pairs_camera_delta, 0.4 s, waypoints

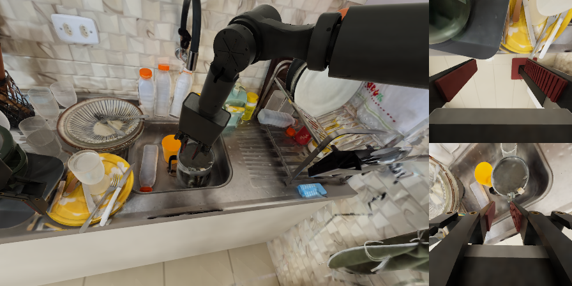R -75 25 566, -28 42 86, 87 49 5, 31. L -401 141 387, -19 65 73, 96 -1 26, 86. Camera 721, 21 -65 -73

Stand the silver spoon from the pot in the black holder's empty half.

R: position x=+7 y=+36 z=+30 rotation rx=-3.1 ry=+2.2 rz=+8.3 grip=-1 | L: position x=+0 y=+0 z=+0 rotation rx=-0.1 ry=+0.0 rz=+0.0
